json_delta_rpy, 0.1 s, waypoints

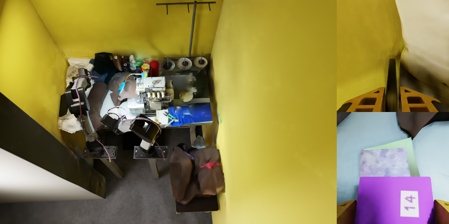R 205 66 35, 64 22 -73, 35 -94 2, 71. L 366 399 97, -9 86 -51, 3 -51 -86, 10. Camera -442 -283 1421, 45 1 -89, 1 -100 -1

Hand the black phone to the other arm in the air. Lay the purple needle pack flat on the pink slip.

{"right": {"position": {"x": 0.9, "y": 1.5, "z": 5.8}, "rotation": {"roll": 1.4, "pitch": -0.6, "yaw": -0.5}, "grip": 0.65}, "left": {"position": {"x": -0.2, "y": -0.3, "z": 6.6}, "rotation": {"roll": 0.4, "pitch": 0.1, "yaw": -0.4}, "grip": 0.00}}
